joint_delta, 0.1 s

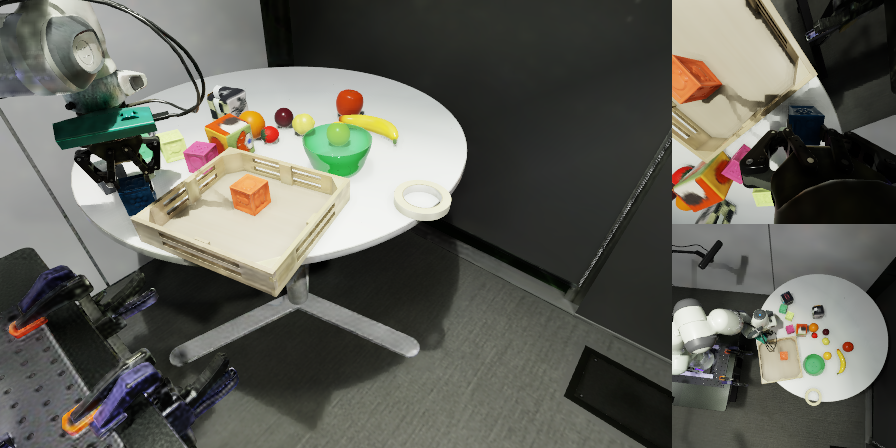R joints 11 22 17 -143 -24 163 -15, 387 243 63, 0 0 -100, -91 42 0, 48. Camera 190 -440 483, 57 50 -65, 65 -76 -1

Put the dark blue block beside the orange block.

R417375584460636427430461
